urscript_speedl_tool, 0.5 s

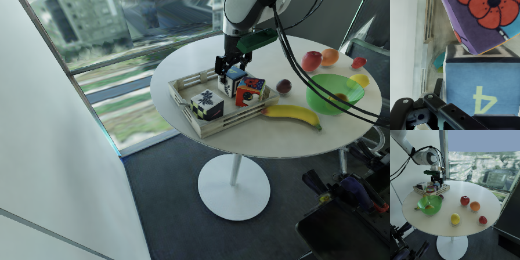R 113 393 624, 0 100 0, -83 0 -56, 88. Camera 449, -5 73 68, 100 7 0

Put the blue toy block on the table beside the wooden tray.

speedl(in_tool([0.000, 0.001, 0.000, 0.00, 0.00, 0.00]), a=5)
rq_move(0)
